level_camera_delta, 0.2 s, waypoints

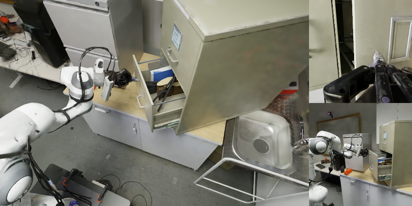R -75 718 622, 89 37 27, -36 93 -7, 0. Camera 1115, 1 83 56, 100 -2 0

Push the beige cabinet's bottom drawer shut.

R580510530495497505499
